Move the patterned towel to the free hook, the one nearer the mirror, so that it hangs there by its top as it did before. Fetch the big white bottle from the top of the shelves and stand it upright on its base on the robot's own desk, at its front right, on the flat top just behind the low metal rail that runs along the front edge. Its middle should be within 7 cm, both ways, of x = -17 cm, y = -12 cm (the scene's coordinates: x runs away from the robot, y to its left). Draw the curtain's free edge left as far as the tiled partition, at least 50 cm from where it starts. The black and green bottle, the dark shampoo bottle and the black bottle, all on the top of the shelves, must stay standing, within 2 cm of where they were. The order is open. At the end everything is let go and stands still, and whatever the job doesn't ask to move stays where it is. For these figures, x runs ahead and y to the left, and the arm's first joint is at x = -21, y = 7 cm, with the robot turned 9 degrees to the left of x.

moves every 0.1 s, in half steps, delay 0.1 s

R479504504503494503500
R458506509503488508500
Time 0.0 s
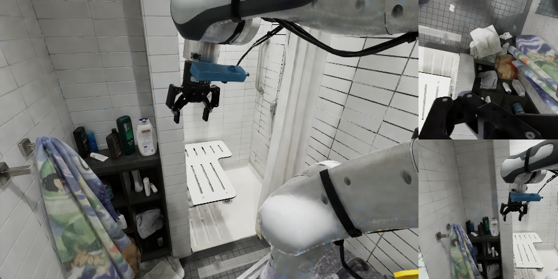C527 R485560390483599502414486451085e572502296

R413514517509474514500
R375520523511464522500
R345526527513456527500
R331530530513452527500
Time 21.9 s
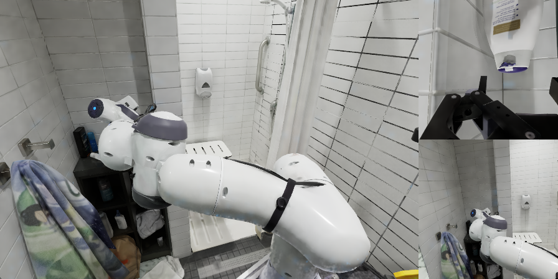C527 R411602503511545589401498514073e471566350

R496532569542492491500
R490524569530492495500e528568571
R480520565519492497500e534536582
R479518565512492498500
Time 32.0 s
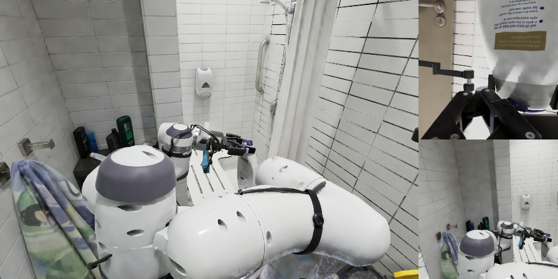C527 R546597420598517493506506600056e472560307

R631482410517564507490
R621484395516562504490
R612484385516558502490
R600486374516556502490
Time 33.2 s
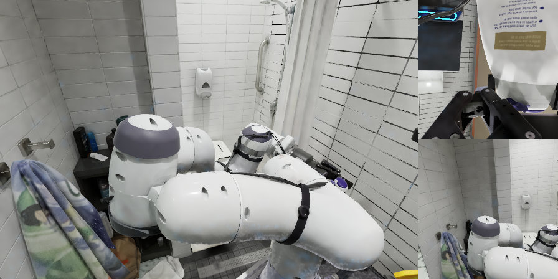C527 R595597355563518424576505564056e470555325

R512566498513508494490
R502562516511504494490
R500556522511502494490
R499538525511502494490
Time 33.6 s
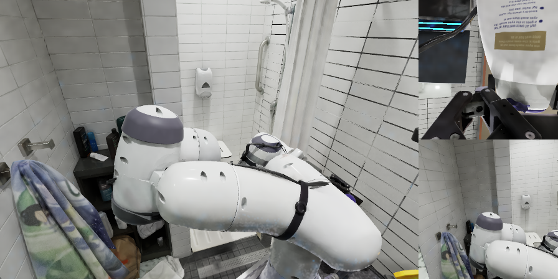C527 R598605350560518422579505561056e470553330

R498522527513504494490
R495512528513504494490
R495510528512504496490
R494510530512504496490
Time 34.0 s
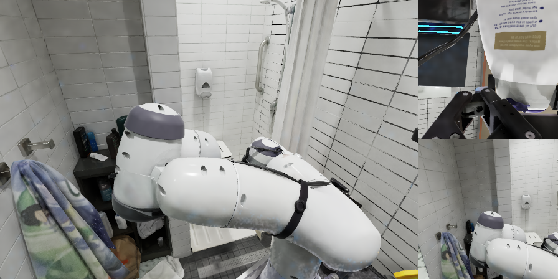C527 R599608349560518422579504561056e470553332

R494510530512504496490
R495508528512504496490
R496504522510502497490
R499498513
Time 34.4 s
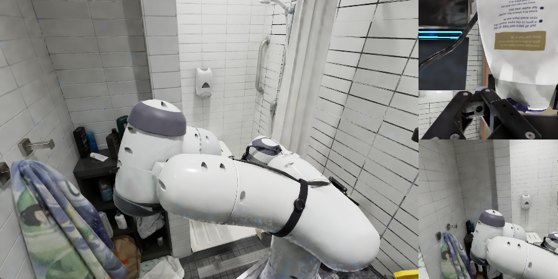C527 R598609352559521422579501561056e471552334

R500494504
R502492501
R503490499
R503492499
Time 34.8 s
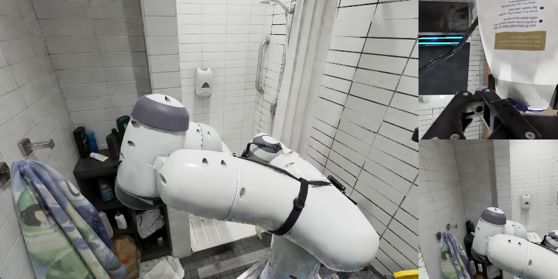C527 R598610353558523422580500560056e471550335

R501494498
R501496498
hold
hold
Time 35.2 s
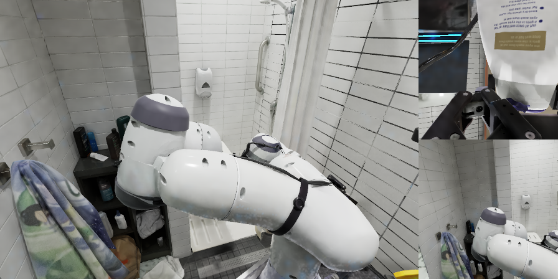C527 R598609353559522422580500560056e471550335

hold
R499504497
R499508497
R500514496
R501518496
R501524496
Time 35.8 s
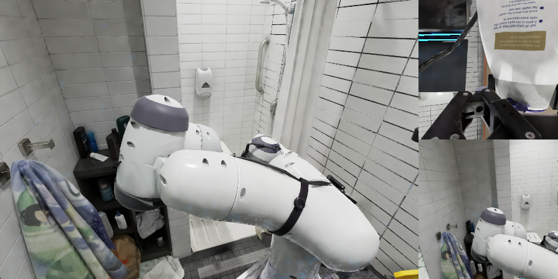C527 R598609353560521423579500561056e471550335

R501528496
R500530496
R500534496503506503490
R499536493505506504490
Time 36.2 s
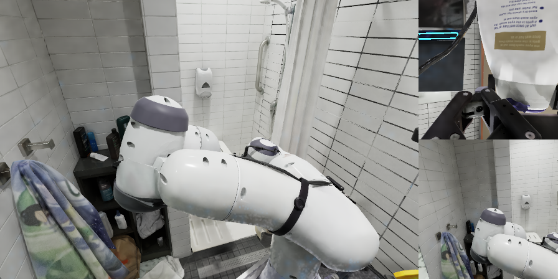C527 R598610354562518424578499563056e471550335

R499538493505508504490
R498540495505508504490
R497540497505508504490
R498540499505508504490e499516530
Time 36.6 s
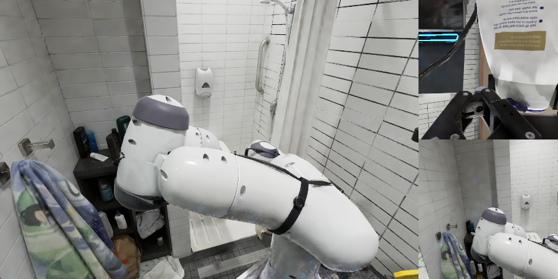C527 R598613353562518424578500563056e471550336

R496540499507508505490e500516528
R500500500500500500490
R500500500
hold
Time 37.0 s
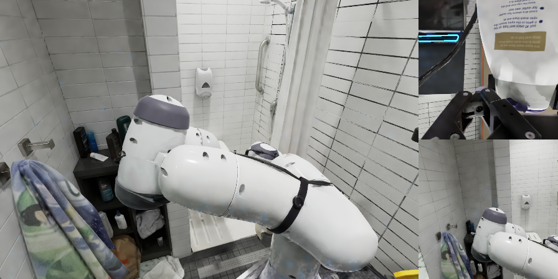C527 R599614353562517423578499563056e471550337

hold
hold
Re500500504
Re500500504
R501502496500502500529
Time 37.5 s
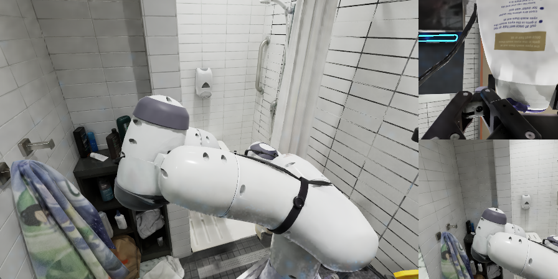C527 R598614353562517424577499563056e471550336

R501502496500502500529
R501502496500502500529
R501502496500502500522
R501502496500502500510
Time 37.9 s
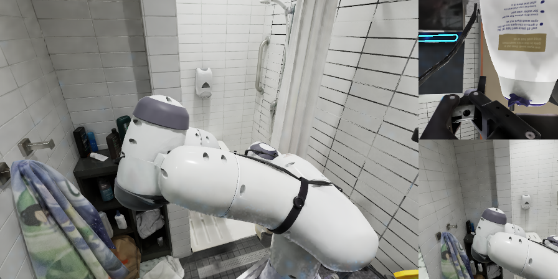C527 R598614353562517424577499563080e471550336

hold
hold
hold
hold
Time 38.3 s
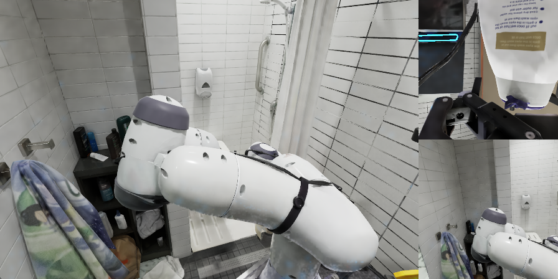C527 R598614353562517424578500563085e471550336

hold
hold
hold
R499502504
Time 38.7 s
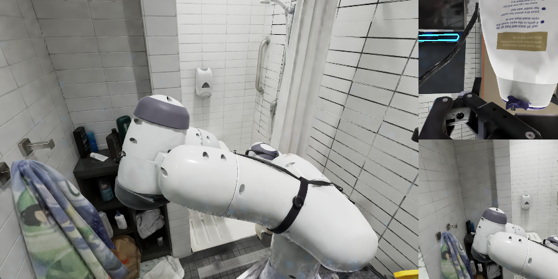C527 R599614352562517423578500562085e471550337

R499502504
R490496515
R481490527
R464482546
R452474561
R444464570
R444456575
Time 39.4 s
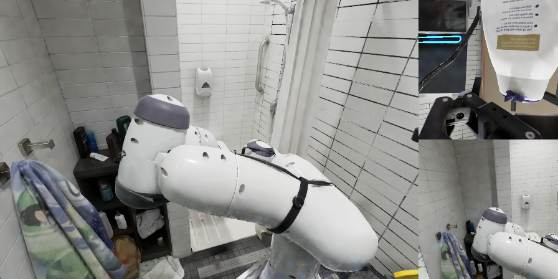C527 R594614357561519423579500562085e471550337

R447450574
R449448570498496495500
R457450558496496494500
R466454549496496494500
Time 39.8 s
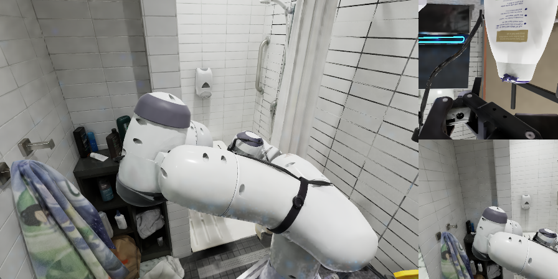C527 R586611367560521423579500561085e472549337

R481460531496498494500
R490464520496498494500
R497466512496498494500
R499468508494498493500
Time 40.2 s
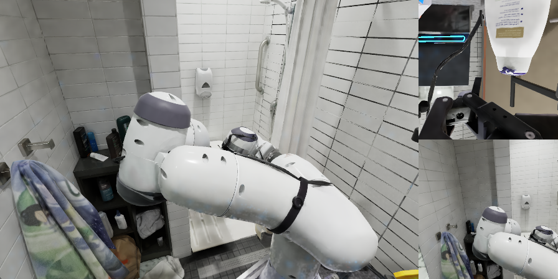C527 R583610371560521423579500562085e472549338

R499468508494498493500
R499470508494498493500
R499476508
R498484506
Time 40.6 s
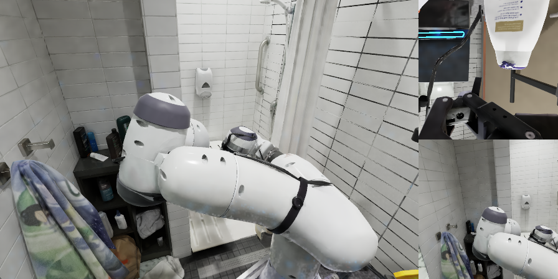C527 R583607371561518423578499562085e472550338

R499492504
hold
hold
hold
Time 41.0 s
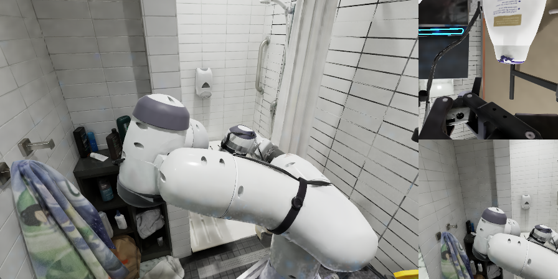C527 R583606372561517423578499562085e471550337

hold
hold
R507496516501492507500
R513494533504484512500
R526488571507466520500
